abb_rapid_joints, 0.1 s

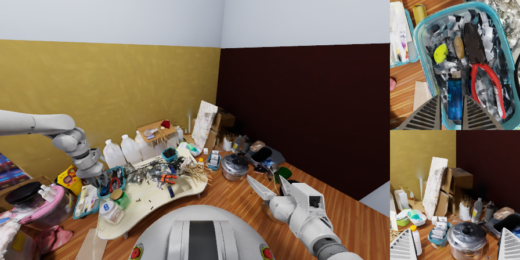R joints -128 4 8 -164 5 -16 6, 336 -262 271, 94 -1 -34, -1 -100 1, 119. L joints -64 67 151 -72 -127 55 15, 419 549 87, 2 7 -100, 24 -97 -7, 31. Base. Camera 36 24 706, 84 0 -55, 0 -100 0
T_ROB_R: MoveAbsJ [-128.1,3.9,8.2,-163.9,4.9,-15.8,5.8], vmax, fine, tool0;
T_ROB_R: g_MoveTo 119.1;
T_ROB_L: MoveAbsJ [-63.6,66.6,150.6,-72.2,-126.7,54.5,14.7], vmax, fine, tool0;
T_ROB_L: g_MoveTo 31.0;
Set_base [0.0,0.0,0.0];

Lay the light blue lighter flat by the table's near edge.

T_ROB_L: MoveAbsJ [-62.6,66.1,150.5,-71.9,-127.8,54.0,15.2], vmax, fine, tool0;
T_ROB_L: g_MoveTo 32.4;
